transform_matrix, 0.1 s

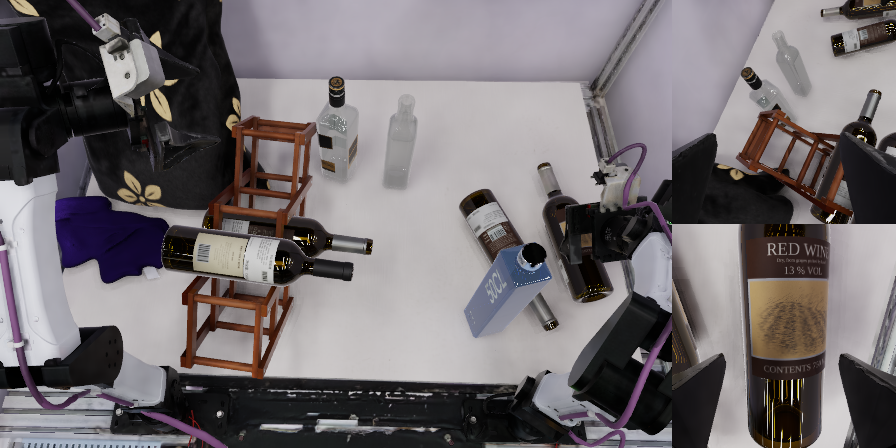R 301 -437 90, 59 11 -80, 16 -99 -2, 84. L 304 181 469, 40 -88 -24, -89 -32 -31, 84. Camera -120 -7 981, 45 3 -89, 2 -100 -2
right matrix: 0.788 0.164 0.594 0.301 0.122 -0.986 0.112 -0.437 0.604 -0.016 -0.797 0.090; gripper: 0.084
left matrix: -0.197 -0.893 0.404 0.304 -0.343 -0.323 -0.882 0.181 0.918 -0.312 -0.243 0.469; gripper: 0.084

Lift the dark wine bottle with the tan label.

right matrix: 0.783 0.167 0.600 0.305 0.127 -0.986 0.109 -0.438 0.609 -0.009 -0.793 0.090
